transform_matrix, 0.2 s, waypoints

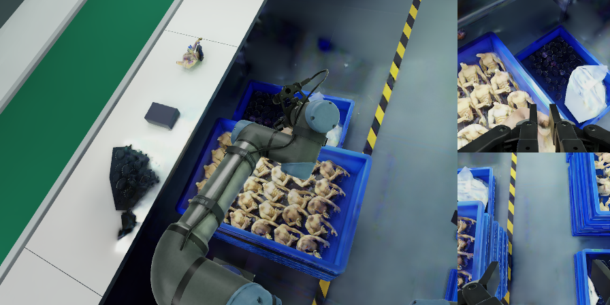R 371 -312 1012, 47 0 -88, 1 -100 0, 88. L 560 212 875, 33 46 -83, 81 -59 -1, 14. Camera 77 -2 1803, 30 33 -89, 39 -90 -20
right matrix: 0.881 0.007 0.473 0.371 0.005 -1.000 0.005 -0.312 0.473 -0.002 -0.881 1.012; gripper: 0.088
left matrix: 0.493 0.806 0.329 0.560 0.664 -0.592 0.457 0.212 0.563 -0.007 -0.827 0.875; gripper: 0.014

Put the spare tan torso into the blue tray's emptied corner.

left matrix: 0.474 0.791 0.388 0.557 0.587 -0.612 0.530 0.137 0.656 -0.024 -0.754 0.841; gripper: 0.000
